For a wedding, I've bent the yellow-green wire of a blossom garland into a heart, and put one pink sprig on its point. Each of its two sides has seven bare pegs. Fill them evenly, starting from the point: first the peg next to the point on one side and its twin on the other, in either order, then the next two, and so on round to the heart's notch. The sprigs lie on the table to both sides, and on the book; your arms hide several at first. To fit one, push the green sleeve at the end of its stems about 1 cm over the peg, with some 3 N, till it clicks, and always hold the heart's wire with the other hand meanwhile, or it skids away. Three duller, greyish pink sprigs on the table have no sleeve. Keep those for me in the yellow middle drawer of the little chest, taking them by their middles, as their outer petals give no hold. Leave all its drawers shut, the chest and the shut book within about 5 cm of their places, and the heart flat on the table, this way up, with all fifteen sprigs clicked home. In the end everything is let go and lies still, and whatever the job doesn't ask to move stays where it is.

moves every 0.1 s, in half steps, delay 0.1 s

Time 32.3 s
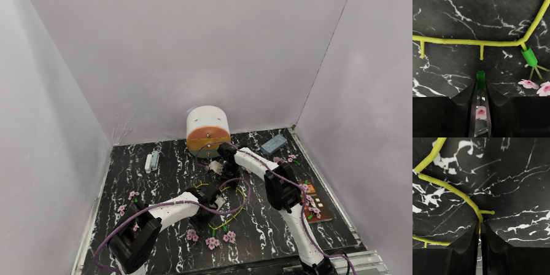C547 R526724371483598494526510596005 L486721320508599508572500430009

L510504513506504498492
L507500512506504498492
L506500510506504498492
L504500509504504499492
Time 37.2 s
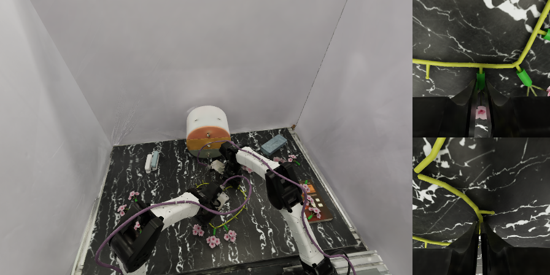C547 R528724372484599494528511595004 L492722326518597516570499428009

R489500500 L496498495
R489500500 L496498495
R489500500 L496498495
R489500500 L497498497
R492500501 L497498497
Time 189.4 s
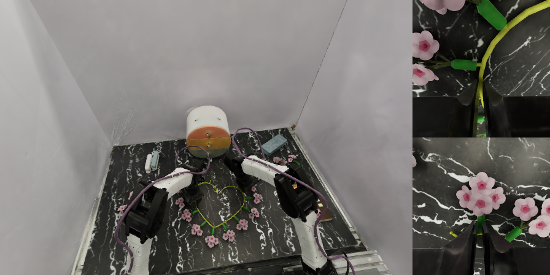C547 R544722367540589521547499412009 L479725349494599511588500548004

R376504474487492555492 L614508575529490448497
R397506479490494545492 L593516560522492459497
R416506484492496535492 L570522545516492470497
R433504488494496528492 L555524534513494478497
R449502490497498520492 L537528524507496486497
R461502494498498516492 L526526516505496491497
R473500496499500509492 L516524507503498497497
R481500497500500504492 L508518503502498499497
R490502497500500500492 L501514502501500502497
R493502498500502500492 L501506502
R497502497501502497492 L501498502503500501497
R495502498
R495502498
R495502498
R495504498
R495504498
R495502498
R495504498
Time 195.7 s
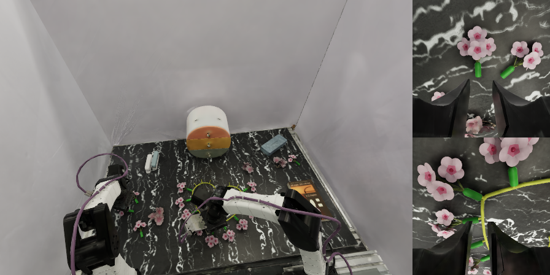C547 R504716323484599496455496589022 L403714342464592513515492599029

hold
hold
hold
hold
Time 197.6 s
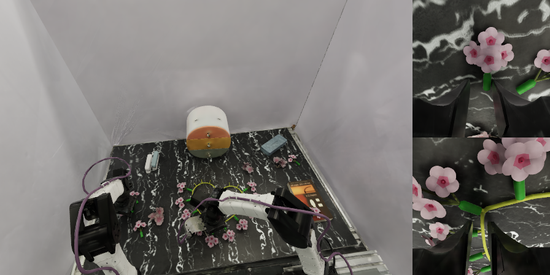C547 R504724323488599494455500589022 L404724340467594502513503599029

R497504503500502500478 L495498515507496502472
R497500503501502502478 L498498507504498500472
R497498503500502500487 L499498503502500499483
L501498497498502501492
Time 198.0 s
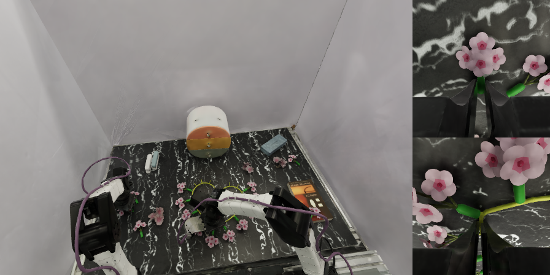C547 R504725323488599494455500589005 L403724342466594505511499599009

L502498495497502499492
L502498495497502499492
L500498496
L503498497
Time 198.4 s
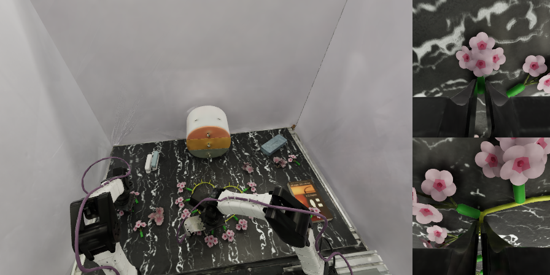C547 R504725324488599494456500590005 L403724342466594504510499599009

L503498497
L503498497
L501498497
hold
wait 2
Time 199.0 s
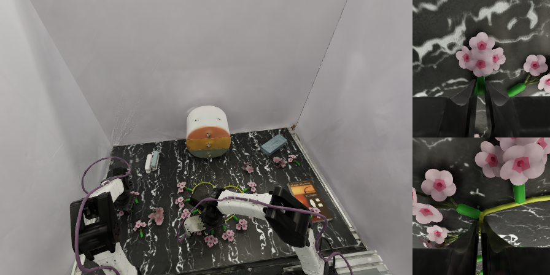C547 R504725324488599494456500590005 L403724342466594504510500599009

hold
hold
hold
L500484504507500502492
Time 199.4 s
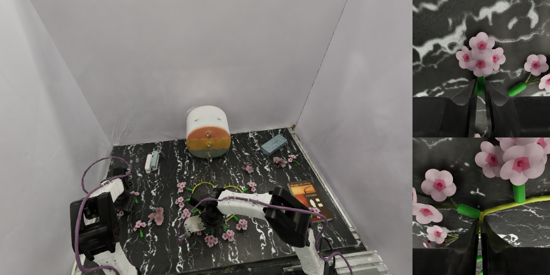C547 R504724324488599494456500590005 L403724342466594504511500599009

L499466509512500504492
L503424518523502508492
L507382527535504512492
L537366535531514513492
L569372539522522513492
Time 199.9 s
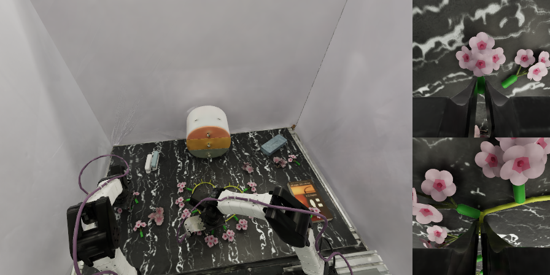C547 R504724324488599494456500590005 L403716343464593511512493599009

L615412556509532512492
L643450562500536511492
L652478569496534512492
L651500576495530515492
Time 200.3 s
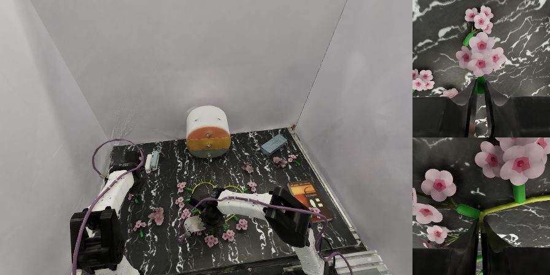C547 R504724324488599494456500590005 L421700355463589527533486593009

L645508578496526517492
L643506579498524518492
L639498580501524519492
L638494581502524521492
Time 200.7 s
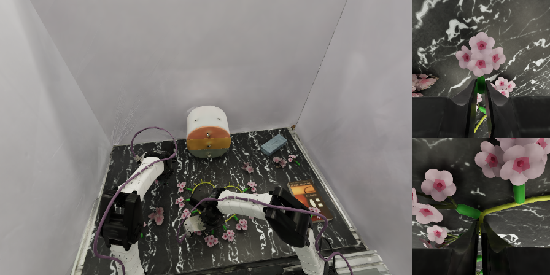C547 R504724324488599494456500590005 L447702369464587532552491585009

L620506569500524522492
L605518557498522522492
L562544531495518521492
L532564515495518521492
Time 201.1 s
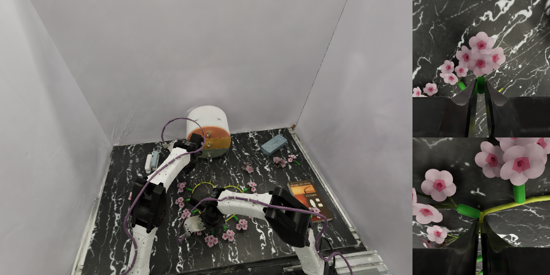C547 R504724324488599494456500590005 L469703383463584539565493575009

L504572500497512519492
L497572503501510514492
L499564509506506509492
L504556509506504504492
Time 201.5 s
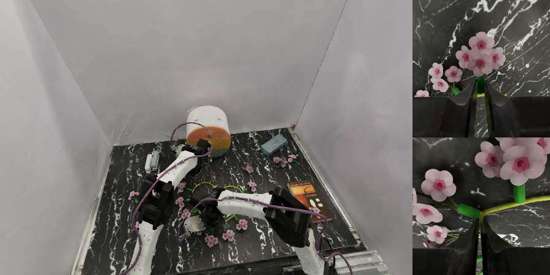C547 R504724324488599494456500590005 L471713382460584538570501571009

L508542510507502502492
L510530509506500500492
L510526504
L509526501502500499492
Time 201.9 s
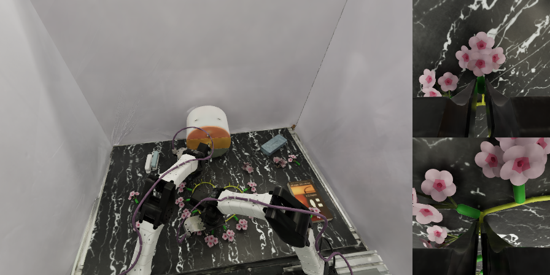C547 R504724324488599494456500590005 L471718383461583539571501570009

L508524499
L507520497
L507518497
L507514497
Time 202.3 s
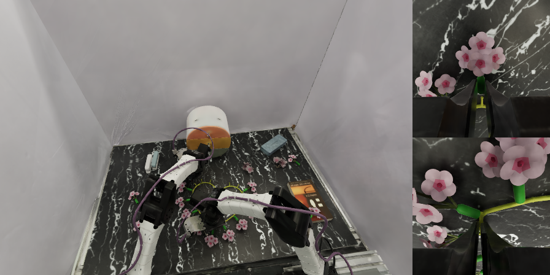C547 R504724324488599494456500590005 L471719383461583539571501570009

L507514497
L507514497
L507512497
L506508500
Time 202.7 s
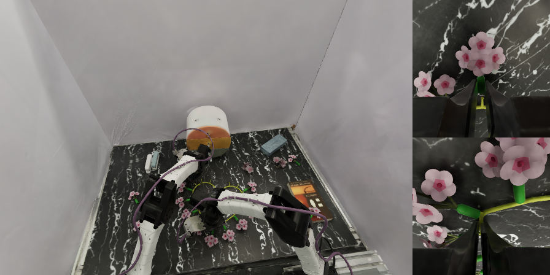C547 R504724324488599494456500590005 L472721383461583539571501570009

L504504500
hold
hold
hold
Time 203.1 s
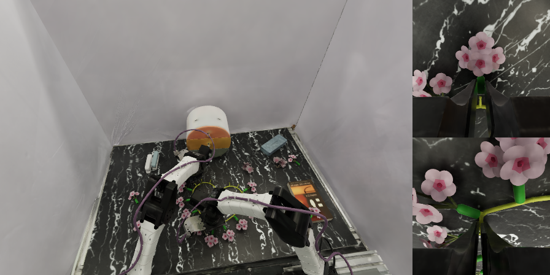C547 R504724324488599494456500590005 L473721383461583540572500570009

hold
hold
L504504488494498496492
L509510475488498492492
L513512473487498490492
